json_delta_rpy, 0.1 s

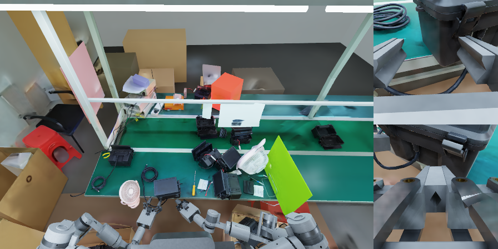R 404 39 56, 65 52 -55, 62 -78 0, 0. L 429 195 45, 91 -27 -32, -29 -96 0, 61. Camera -114 -7 1389, 69 -2 -73, -4 -100 0

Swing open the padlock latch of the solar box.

{"right": {"position": {"x": -5.0, "y": 0.2, "z": 0.8}}, "left": {"position": {"x": -1.2, "y": -0.2, "z": -0.4}, "grip": 0.84}}
